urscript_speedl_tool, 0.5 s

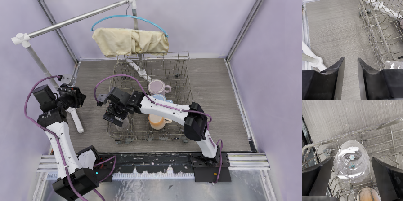R -190 789 365, -60 78 16, 25 -1 97, 84. L -357 682 427, 22 44 87, 97 -1 -24, 28. Camera 953, -2 87 50, 100 2 0

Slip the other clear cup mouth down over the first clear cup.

speedl(in_tool([0.000, 0.000, 0.001, 0.00, 0.00, 0.00]), a=5) # right
rq_move(7) # right
speedl(in_tool([0.000, 0.000, 0.000, 0.00, 0.00, 0.00]), a=5) # left
rq_move(174) # left
